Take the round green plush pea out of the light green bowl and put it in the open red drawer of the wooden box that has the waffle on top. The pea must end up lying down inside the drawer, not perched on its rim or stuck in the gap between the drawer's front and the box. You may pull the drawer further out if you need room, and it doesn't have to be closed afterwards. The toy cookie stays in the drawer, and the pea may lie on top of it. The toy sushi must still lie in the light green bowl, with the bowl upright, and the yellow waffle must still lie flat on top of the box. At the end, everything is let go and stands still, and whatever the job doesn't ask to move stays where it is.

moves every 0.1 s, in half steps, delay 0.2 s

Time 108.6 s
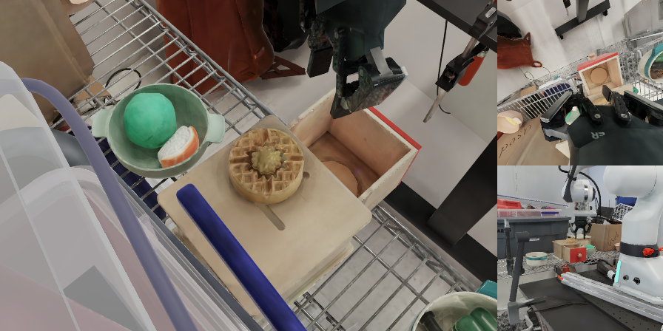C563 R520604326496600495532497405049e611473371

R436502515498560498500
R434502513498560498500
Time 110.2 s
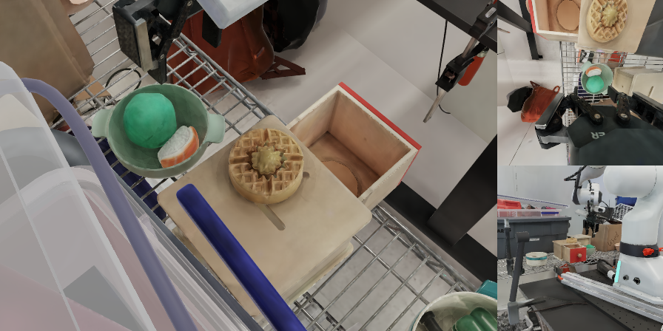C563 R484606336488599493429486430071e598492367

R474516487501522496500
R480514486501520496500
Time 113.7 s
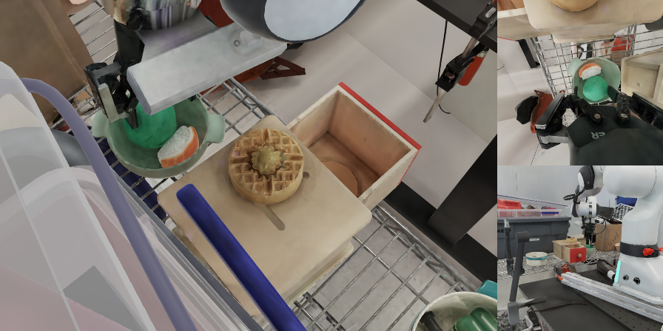C563 R475626334489599497418490444071e590516364

R480528496497494505500
R482526496497496505500
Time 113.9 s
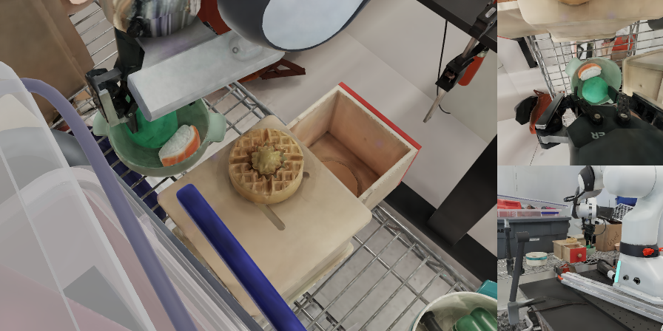C563 R475628334489599497418490444071e589518364

R482526496497496505500
R482520496497496505500
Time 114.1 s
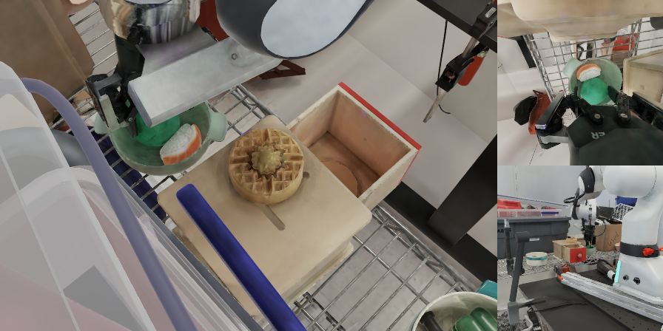C563 R475629333489599497418490443071e589520364

R482516496497496505500
R482514496495496505500
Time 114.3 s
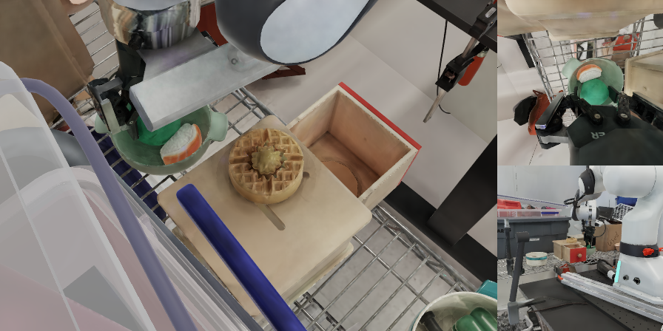C563 R474631334489599497418490443071e589521364

R484512499495496505500
R484510499495496505500
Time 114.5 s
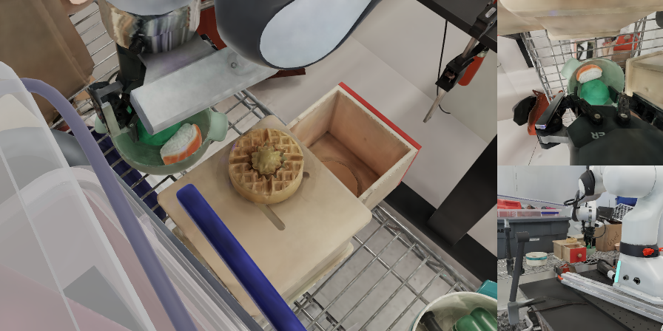C563 R474632333489599497419490443071e589522365

R484508499497496505500
R486506497497496505500
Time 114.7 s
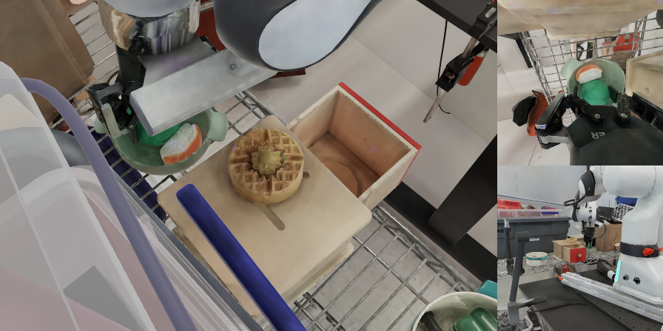C563 R474632333489599497419489443071e588523365

R486504497497496505460
R486504497497496504460
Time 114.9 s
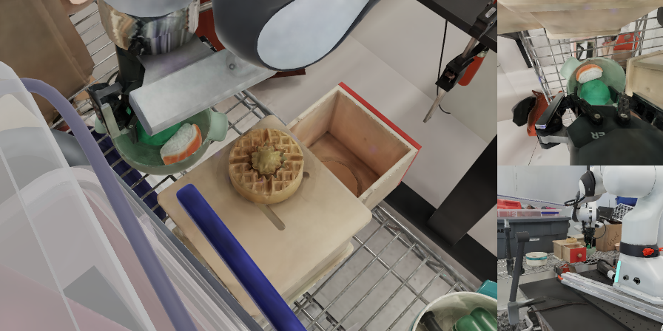C563 R474633333489599497419489443071e588523365

R490504500497496504460
R491504502500498502460
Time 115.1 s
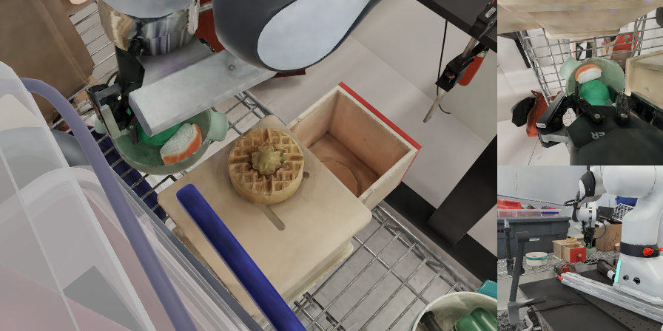C563 R473633333489599496419488443062e588523365

R495504503500498502460
R500504502502498500460
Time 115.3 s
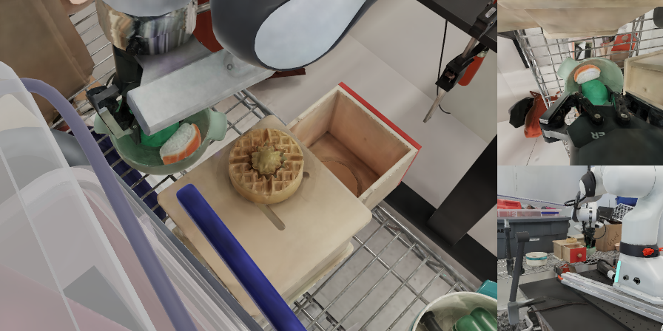C563 R473633333488599495419487443054e588524366

R502502500502498500460
R502502500
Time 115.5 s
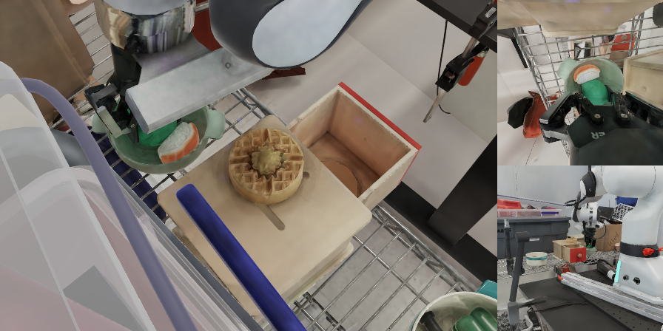C563 R472633333487599495419487442054e588524366

hold
hold
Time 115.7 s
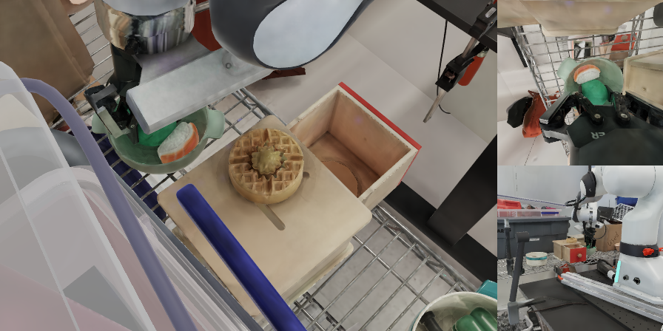C563 R472633333487599495420487442054e588524366

hold
hold
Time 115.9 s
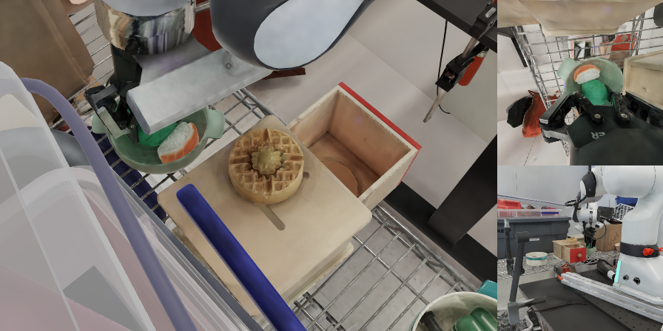C563 R472633333487599495420487441054e588524366

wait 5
R506486501
R508470500
R515442499500498500490
R520416500500496498490
R529394506502480498490
R538384512503466496490
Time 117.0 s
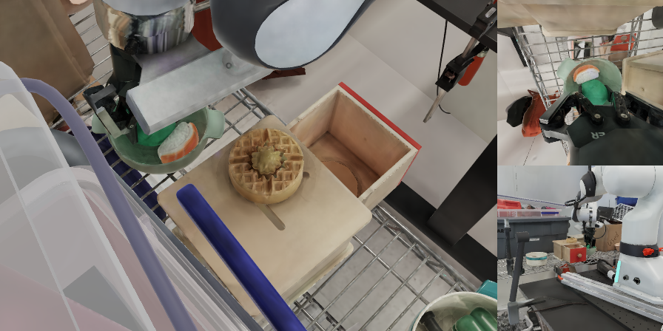C563 R472631332487599495420486441054e588523366

R547384518505456495490
R555388521504450491490
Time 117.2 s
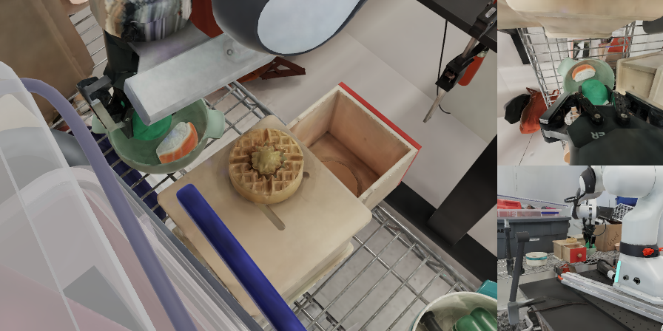C563 R471625332486599495424486437054e589518366

R563396519504448489490
R568400516504448489490
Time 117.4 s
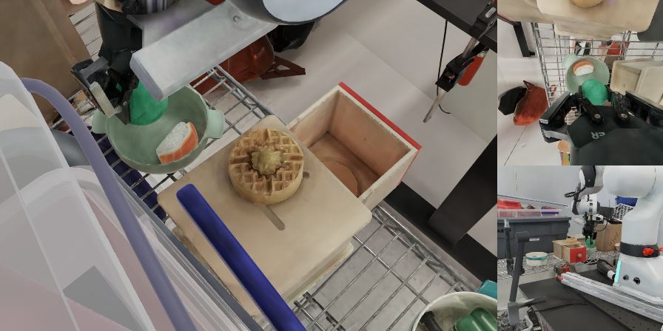C563 R472618333485599495432486428054e590512366

R575412513504446489490
R581422512502446490490
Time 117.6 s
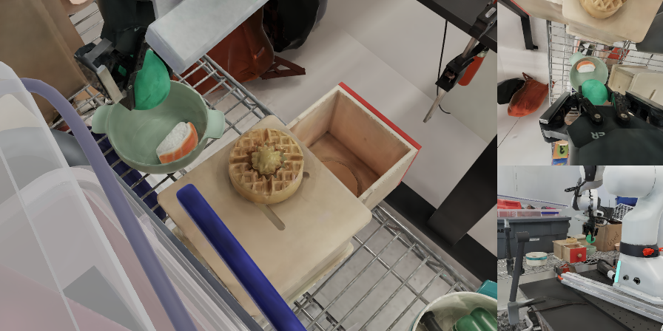C563 R474612334487599495442488419054e591506367

R592436509502446490490
R601448506502446490490
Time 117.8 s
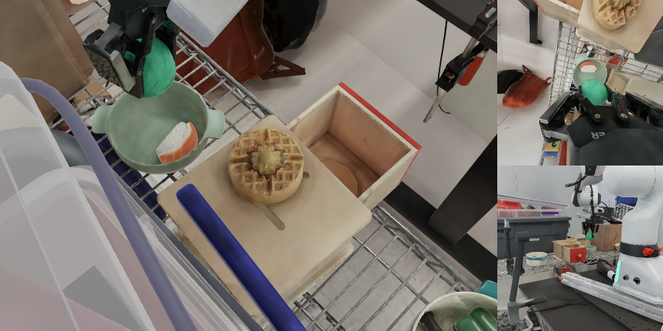C563 R476607334488599496454490412054e593501368

R608460502504446491490
R611468498504446493490
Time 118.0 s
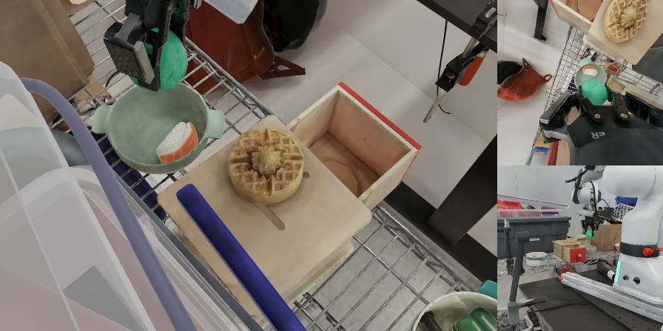C563 R480604334490599495466492406054e595496368

R611472496503446495490
R609476494503446496490
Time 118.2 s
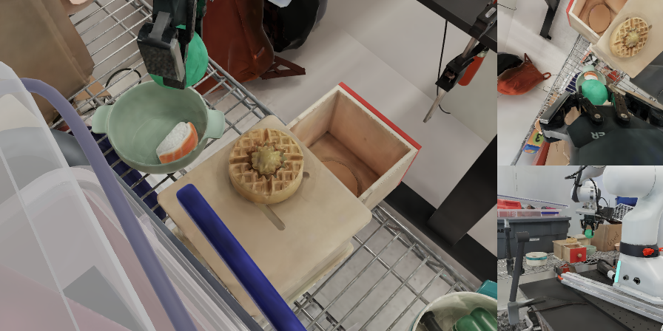C563 R486602333493600496479494402054e597491369

R606476491503446496490
R604476489503448496490
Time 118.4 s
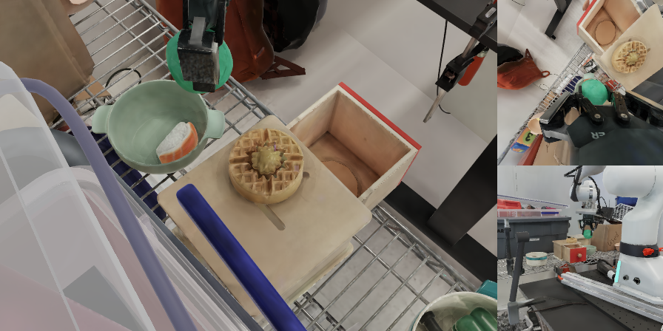C563 R493602332495600496493496400054e599487370

R601478486502448498490
R597478483502448498490
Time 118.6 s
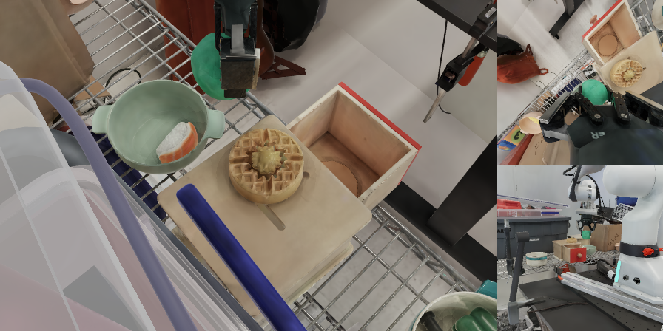C563 R499603330497600497507497400054e602484370

R596480481502446498490
R592480480502448498490
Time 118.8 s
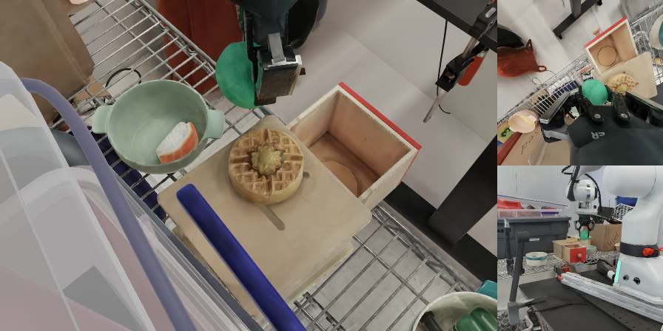C563 R505603328498600497521498402054e604481370

R567480491502462500490
R561480492502468500490
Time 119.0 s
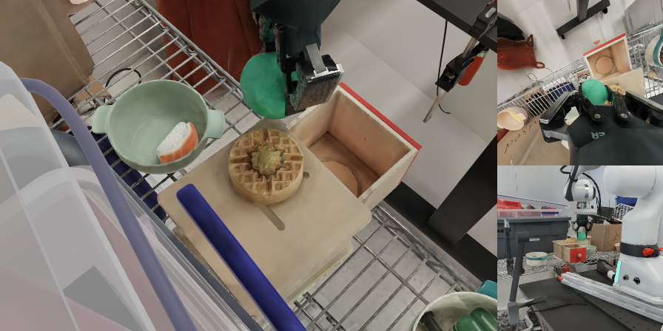C563 R511603325500600498534498406054e606479370

R554480495502470502490
R550480494500470502490
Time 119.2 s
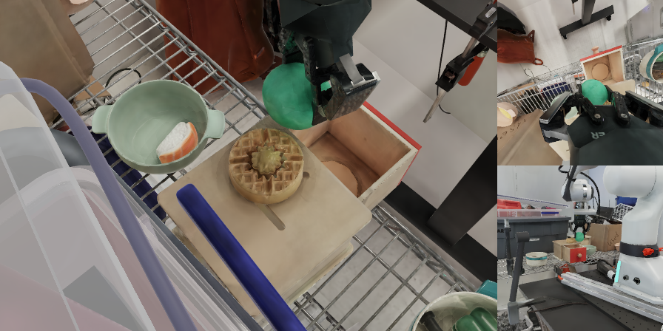C563 R516603323500600499544499410054e607477370

R544480497500476502490
R539480498500480500490
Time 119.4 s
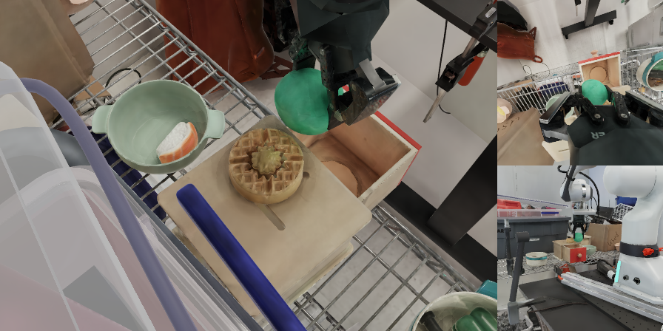C563 R519604322500600500551499414054e608476370

R533478501500484500490
R531478500500486502490
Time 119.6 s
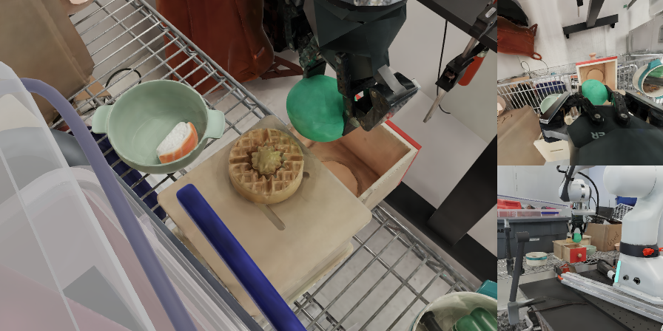C563 R521604320501600500556499417054e609475370

R530478502500486502490
R528478504500488502490
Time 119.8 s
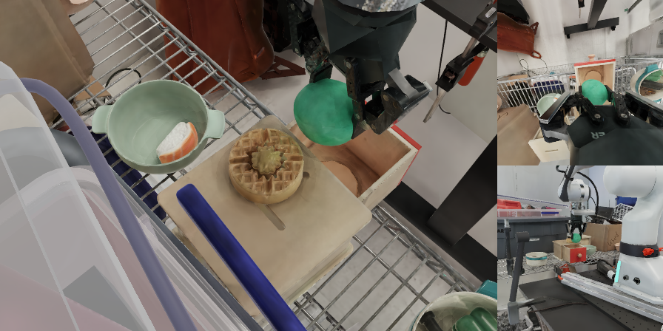C563 R523604320501600500560499420054e610475370

R526478503500488502490
R526478503500488502490
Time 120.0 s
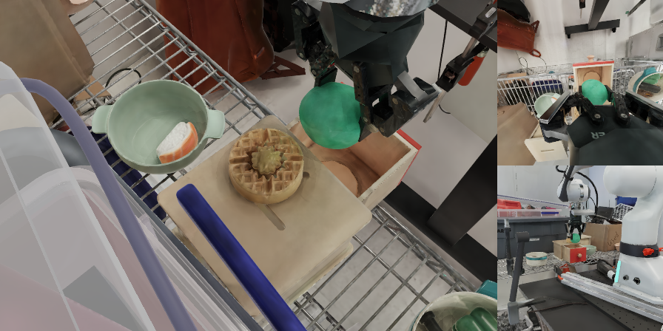C563 R524604319501600500563500422054e610475370

R522478504500492502490
R519478508
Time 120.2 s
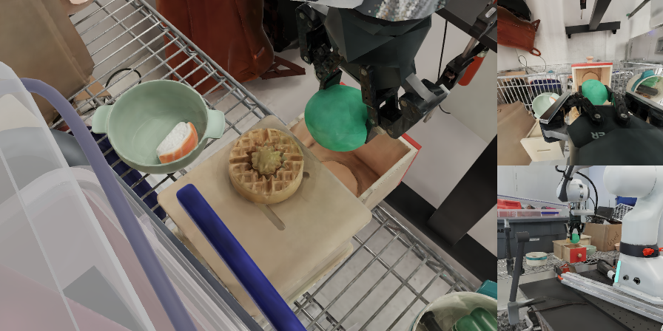C563 R525604318501600500564500424054e610474370

R514478509
R512478511
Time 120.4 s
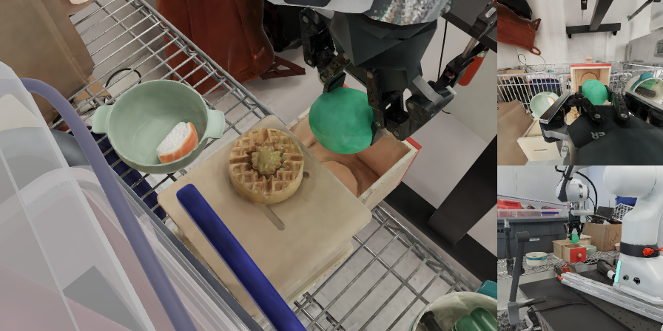C563 R526604318501600501567500425054e611474370

R510478510
R510478510
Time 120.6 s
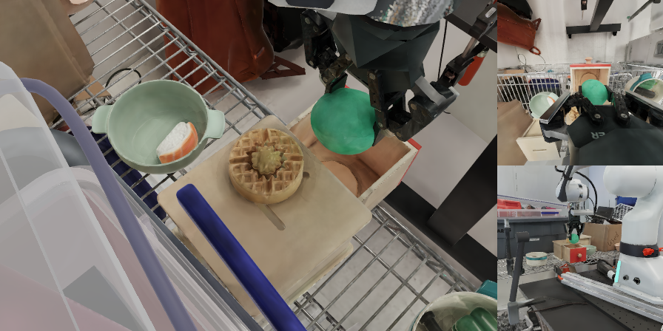C563 R526604318501600501567500426054e611474370

R510480510
R508484510
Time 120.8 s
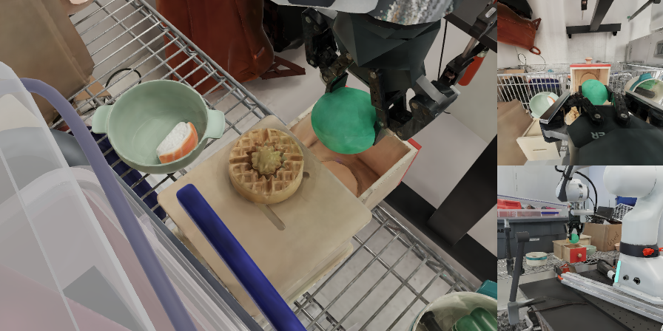C563 R527604318501600501567500426053e611474370

R505492507
R501498504
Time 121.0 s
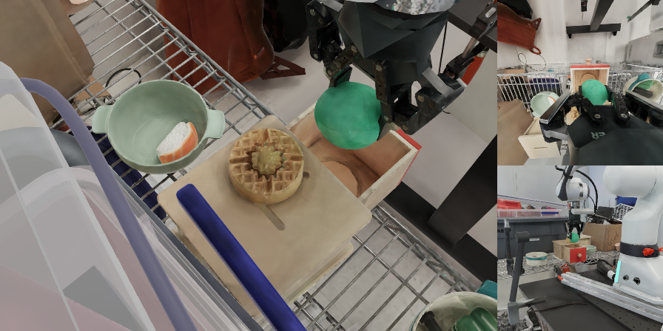C563 R527602318500600500567500426053e612472371

R498504502
R496506501
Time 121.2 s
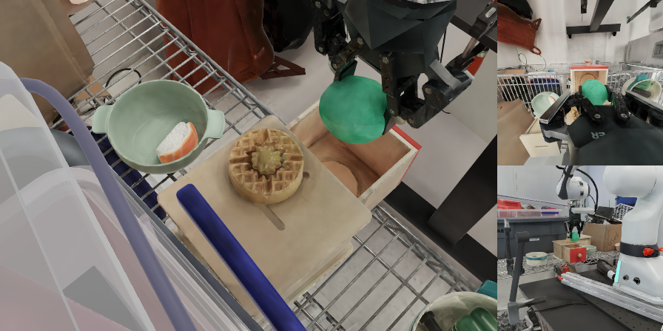C563 R528601319500600500567500426053e613471371

R494506499
R495504497
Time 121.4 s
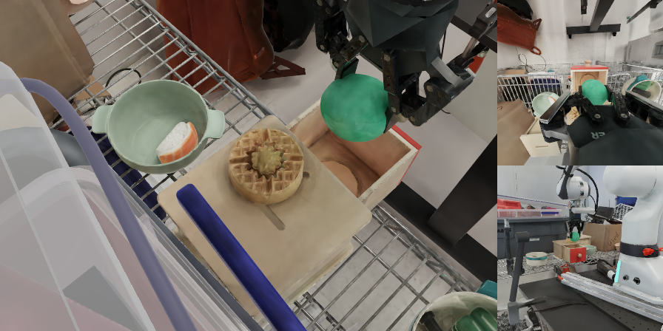C563 R528601319500600500567500426053e613471372

R495504497
R495504495
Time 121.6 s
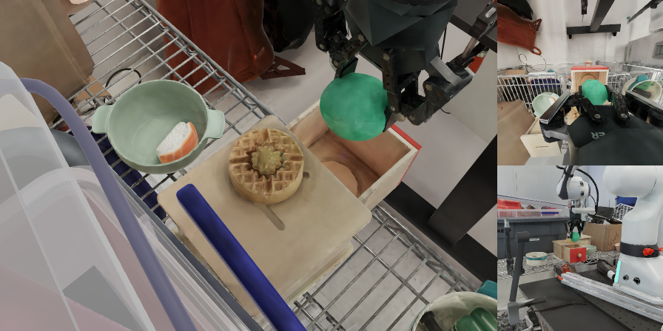C563 R528601319500600500567500426053e613471372

R495504495
R495504495
R495504497
R495502497
R495502497
R495500497
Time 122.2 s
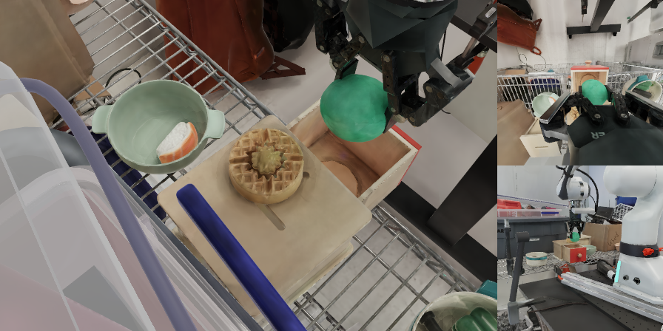C563 R528601319500600500567500426053e613471371

hold
hold
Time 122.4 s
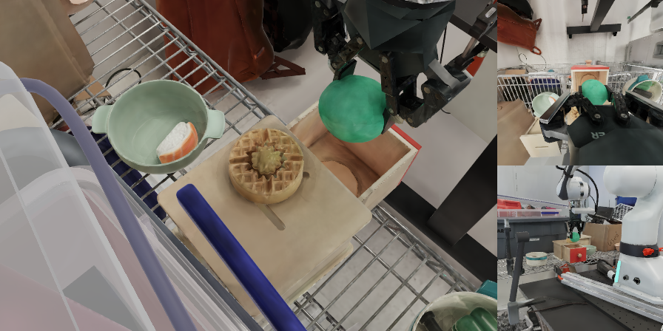C563 R528602319500600500567500426053e613471371

hold
hold
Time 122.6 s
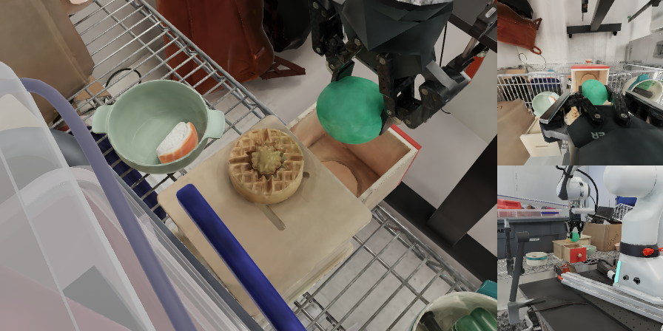C563 R527602319500600500567500426053e613472371

hold
hold
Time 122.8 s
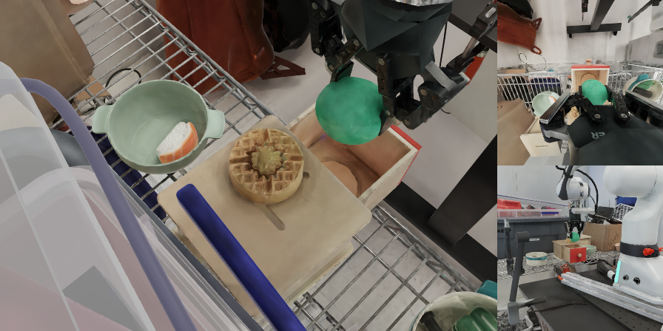C563 R527602319500600500567500426053e613472371

R506514501
R507530504
R507552504
R508568502
R504576501
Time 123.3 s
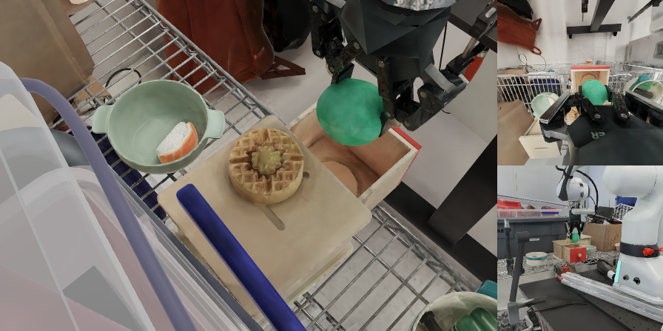C563 R528603319500600501567500426053e612472371

R504572499
R502554498
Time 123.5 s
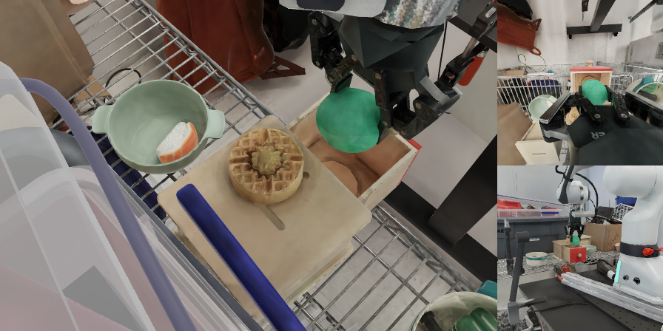C563 R528608320501600501567500426053e611474369

R501542496
R497532493
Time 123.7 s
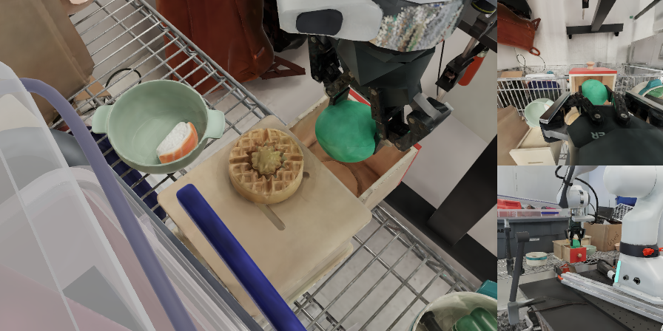C563 R529614320501600501567501426053e609477368

R497526493
R497524493
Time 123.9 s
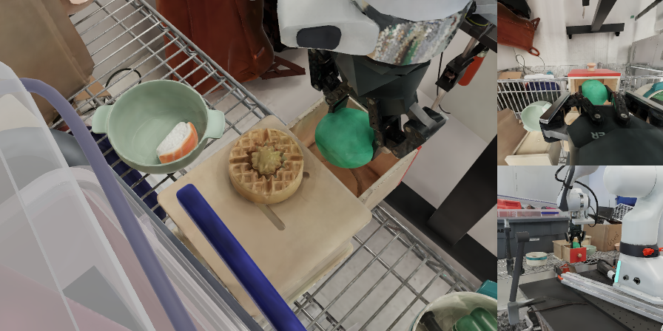C563 R529617320501600502567501426053e608479367

R497518493
R497516493
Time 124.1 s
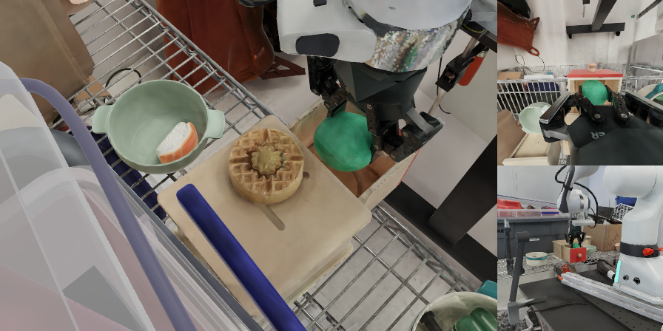C563 R529619320501600502567501426053e607480367

R497516493
R497518493
